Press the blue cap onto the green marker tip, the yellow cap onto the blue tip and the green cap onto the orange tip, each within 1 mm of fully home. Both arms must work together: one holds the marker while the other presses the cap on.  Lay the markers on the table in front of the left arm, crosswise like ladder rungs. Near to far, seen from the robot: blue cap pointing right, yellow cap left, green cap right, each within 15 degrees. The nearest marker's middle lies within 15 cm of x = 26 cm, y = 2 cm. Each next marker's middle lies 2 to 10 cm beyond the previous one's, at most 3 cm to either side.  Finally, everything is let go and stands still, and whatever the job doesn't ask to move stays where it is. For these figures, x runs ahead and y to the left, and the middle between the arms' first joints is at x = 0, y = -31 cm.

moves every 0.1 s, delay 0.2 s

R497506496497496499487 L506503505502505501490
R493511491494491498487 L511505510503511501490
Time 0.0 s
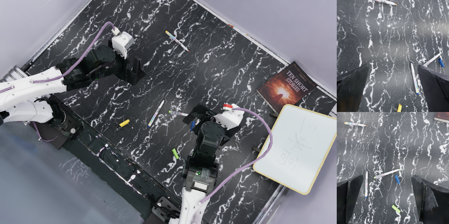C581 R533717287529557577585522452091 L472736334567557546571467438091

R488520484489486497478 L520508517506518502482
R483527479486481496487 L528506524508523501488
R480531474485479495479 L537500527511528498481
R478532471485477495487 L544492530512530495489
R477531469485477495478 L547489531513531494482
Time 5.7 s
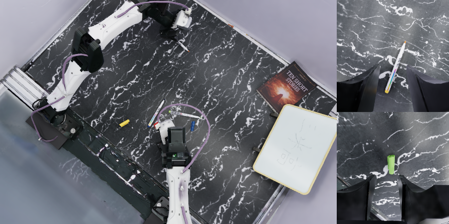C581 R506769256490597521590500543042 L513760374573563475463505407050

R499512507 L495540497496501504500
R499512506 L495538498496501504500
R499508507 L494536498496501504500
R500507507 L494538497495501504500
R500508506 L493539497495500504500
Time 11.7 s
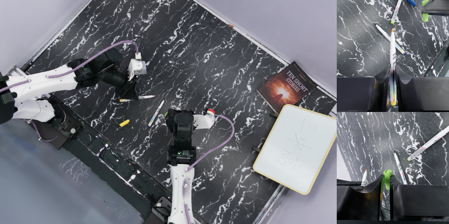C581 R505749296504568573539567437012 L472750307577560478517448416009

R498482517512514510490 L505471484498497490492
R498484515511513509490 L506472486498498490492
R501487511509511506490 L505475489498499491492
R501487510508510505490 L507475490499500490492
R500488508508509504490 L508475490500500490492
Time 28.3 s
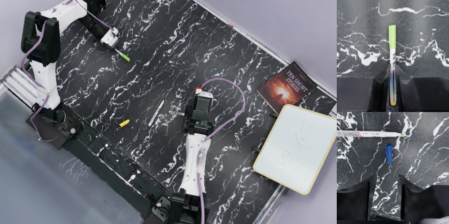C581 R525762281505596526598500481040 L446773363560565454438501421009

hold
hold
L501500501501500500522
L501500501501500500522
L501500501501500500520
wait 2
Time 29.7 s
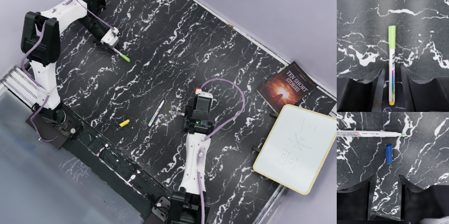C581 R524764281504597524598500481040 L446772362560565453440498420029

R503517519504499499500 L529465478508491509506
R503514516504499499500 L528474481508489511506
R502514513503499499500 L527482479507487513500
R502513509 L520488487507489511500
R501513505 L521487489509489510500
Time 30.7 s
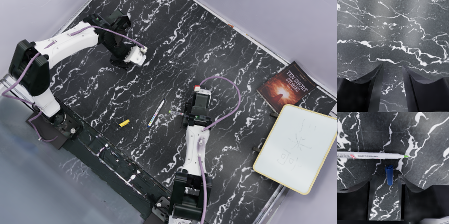C581 R525774286504597526598501482040 L465757338550580466454491412035

R502507502 L529487486512486509505
R501507502 L527485489512489506500
R501506501 L528483494512488504500
R501506501 L527483501513487503500
R501506501 L527485502513487503500
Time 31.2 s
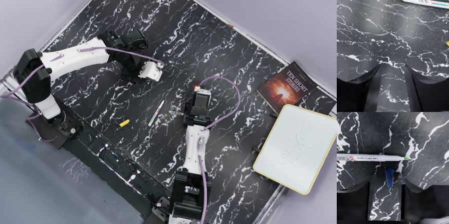C581 R525775286504596526598501482040 L473756326540587473462489408041

R501505501 L527488499512490503500
R501505501 L523493501510491503500
R501503501 L518497504509491503500
R501503500 L514498506508492503500
R501503501 L513497505508493502500
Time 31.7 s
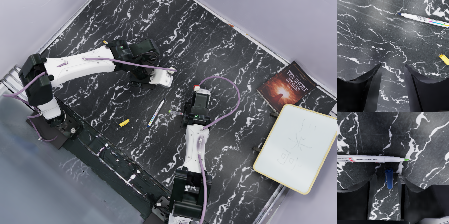C581 R525776287504596526598500482040 L479754322537591483472493404041

R501503501 L514496505508495502500
R501503501 L515496504508495501500
R501503501 L515497504508495501500
R501503501 L513496506507496501500
R501503501 L511495508507497500500
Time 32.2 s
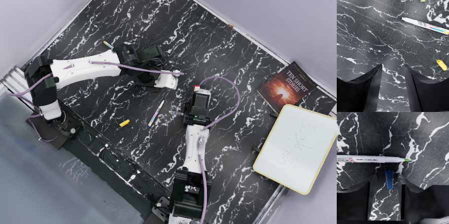C581 R525776287505596526598500482040 L482755319533593487478494403041

R501503501 L510494510507498499500
R501503501 L509493509507499498500
R501503501 L509493509507499498500
R501503501 L509493509507499498500
R501503501 L508494508506499498500
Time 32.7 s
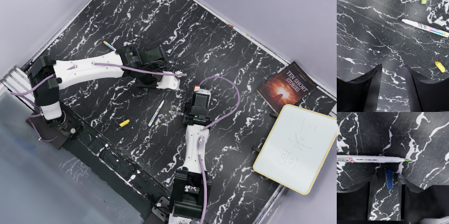C581 R525776287505596526598500482040 L482756319532594489480495402041

R501503501 L506497505504500498500
R501503501 L504499503
R501503501 L503500502
R501503501 L503500501
R501503501 L503500501
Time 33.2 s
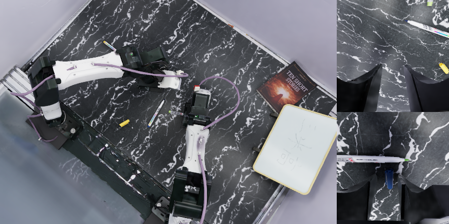C581 R525776287505596526598500482040 L484754321532594494481500402041

R501503501 L503500500
R501503501
R501503501
R501503501
R501503501500500500460
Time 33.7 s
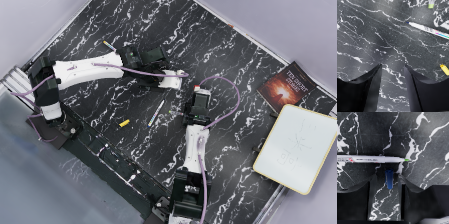C581 R525776287505596526598500482040 L484754321533594494481501402041

R501503501500500500460
R501503500500500500473
R499503498499500501489
R499503498499500501489
R499503498499500501489
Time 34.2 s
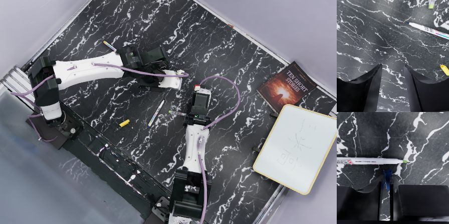C581 R526776287506596527598499481012 L485754321534594494481501402041

R499499498500501502490
R499494498501502503490
R498488496504507506490
R497481495507512510490
R494475494511517513490
R493468493513520516490
R493462495516522516490
R493458500519523516490
R492457500520523516490 L508501493
R491459500520523516490 L516501487
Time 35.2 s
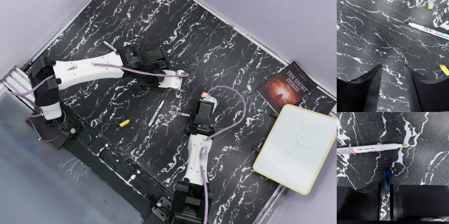C581 R523772282499594533593513465012 L485754321534594494481501402041

R492462500519522515490 L528502478
R492464500518522515490 L533502474
R495468502515518512490 L528501480500496500500
R495469502515517512490 L526501482501495501500
R496469502515516511490 L527501483501494501500
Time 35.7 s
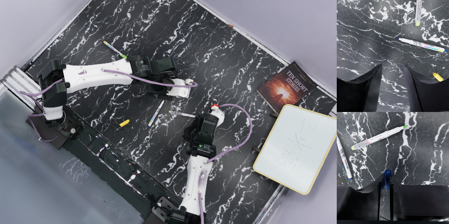C581 R520764279495587549578534447012 L494755313534594491476500403041

R496471500515516511490 L527501484502494502500
R496469499515516511490 L527504479501495502500
R495468500516517511490 L526506478501495503500
R496470499515516511490 L523505481501494503500
R495470498515517511490 L524506482502494503500
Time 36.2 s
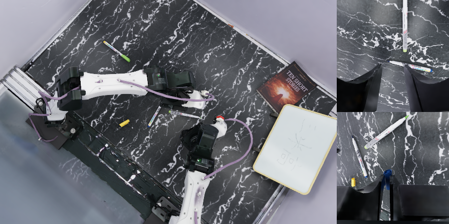C581 R518759276496581559563548439012 L507756304536593490476499403041

R496470498515516511490 L520506484502494503500
R496472498514515511490 L517506488502495503500
R496471498515516511490 L511508491502495504500
R495472497515517511490 L507509495502495504500
R496474497514516510490 L504508498502495503500
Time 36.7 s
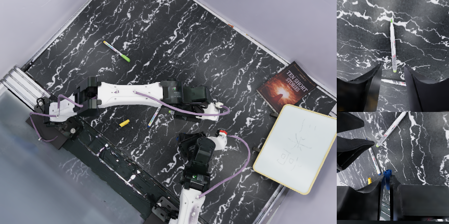C581 R515754273498573569546562436012 L518759294536593490476499403041

R497475498514515509490 L500505501502495503500
R497477500513514508490 L497502504503495502500
R498479500512513508490 L497498505503496501500
R498480500511512507490 L497498506503496501500
R499479501512513507490 L497498505502496501500
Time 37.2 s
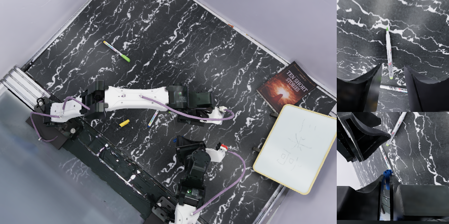C581 R513749270502565576528573437012 L521762292534593490477498403041

R499480500512513507490 L497498505502497501500
R500482500511511506490 L497498504502497501500
R503484502509508504490 L497498503
R503485504507506502490 L498498502
R503487504506504501490 L499497501
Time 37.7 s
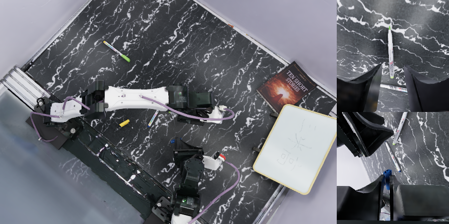C581 R511747268507559580514579441012 L520762293534594493480500402041

R502488504505503500490 L499497500
R502487503505502500490 L500497500
R502489503505501500490 L501497500
R501491502504500500490 L501497500
R501494502 L501497500
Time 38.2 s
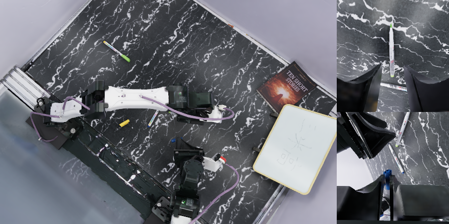C581 R512745268509557582511581442012 L520762293533594494481500402041

L501497500
L501497500
L501497500
L501497500
L501497500
L501498500
L501498500
L501498500
L501498500
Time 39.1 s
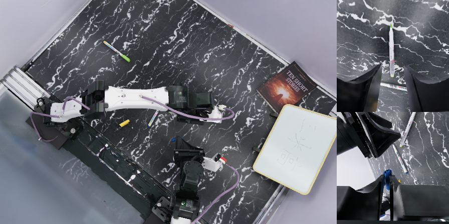C581 R512744269509555583511583445012 L520762293533594494481500402041

L501498500
L501498500
L501498500
L501498500
L501498500
L501498500
L501498500
L501498500
L501509502
L500518504
L500522505
L498526505
L500524504
L501523504
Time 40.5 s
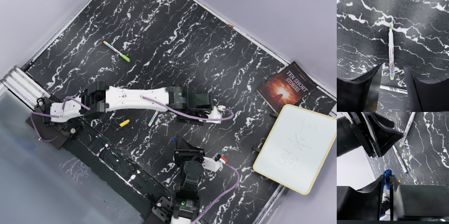C581 R512744269509555583511582445012 L520765293533594494481500402041

L500521505
L500517505
L499517505
L498517505
L497519505
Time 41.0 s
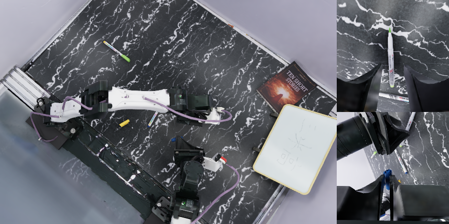C581 R512744269509555583511583445012 L520770293534594494480501402041

L496518505
L497516505
L497517505
L495517505
L494517505
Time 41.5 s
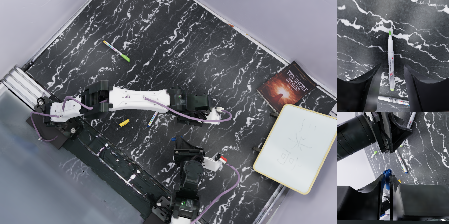C581 R512743269509555583511583445012 L521772293535593494480501402041

L494516505
L494515505
L495514505
L495513505
L497509503
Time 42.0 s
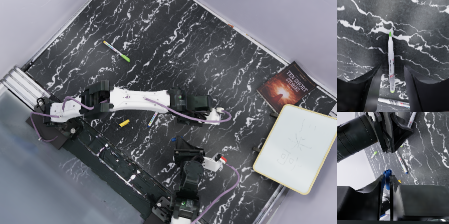C581 R512743269509555583511583445012 L521773293535593494480501402041

L498508501
L498507499
L499505499
L499504499
L499504499
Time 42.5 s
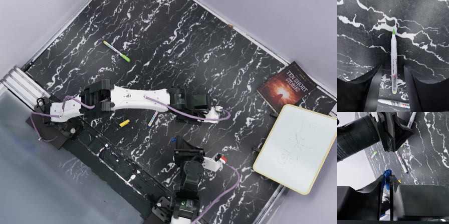C581 R512743269509555583511583445012 L520775295534594494480501402041

L499504499
L499504499
L499504499
L499504499
L499503499
L500502499
L500502499
L500502499500500501460
L500502500500500501460
L499502501500500501472
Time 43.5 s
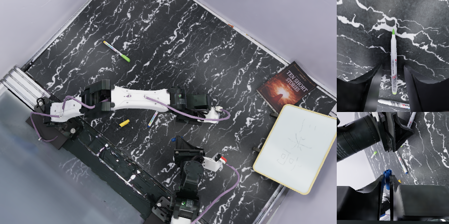C581 R512743269509555583511583445012 L520775295534594493480500402034

L499502502501499501492
L500502502501500500492
L500502502501500500492
R500500507 L496492502500499500492
R500500515 L492482501498498501492
R500499525 L481472501493495501492
R500496533 L471462502489492501492
R499492530504501499490 L468459501487492500492
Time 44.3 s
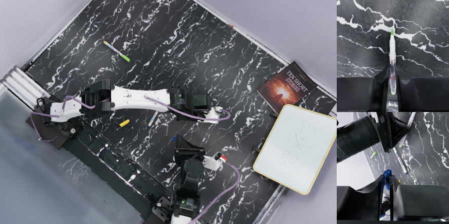C581 R512744270509557582511581443012 L520775294534594492480499402009

R498487532506501499490 L464451501485490499492
R498486534507501499490 L466446497483489495492
R498488534506502500490 L466448494482490495492
R497491535505502500490 L464450494481489495492
R495490535505502500490 L465452494480489494492
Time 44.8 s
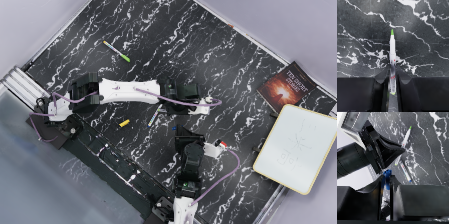C581 R512746281508559581512580441012 L507769296530594484490487401009

R495489534506502500490 L465458494481490495492
R492490534506502501490 L464458493481489494492
R490491533505502501490 L465457493481489493492
R489491531505502501490 L466459492481490494492
R487491529505502501490 L468460493481490493492
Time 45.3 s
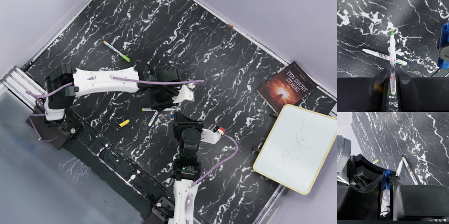C581 R511746292508558581513580441012 L493759297532590472503469405009

R486491523504503501490 L472463493482491494492
R486492520504503501490 L471469491483492495492
R489493514504503501490 L480473491487495495492
R490495510503503502490 L481475490489496496492
R491496507503503502490 L483476491490497496492
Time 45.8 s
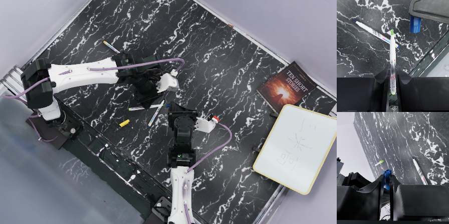C581 R506745301508557582514581442012 L482752299539584462514454412009

R489495507503502502490 L482478491491497497492
R489495507503502501490 L482478492491497497492
R491494506503502501490 L485479492493498497492
R492494505503502501490 L486480492493499497492
R492495504503502502490 L486480493494499497492
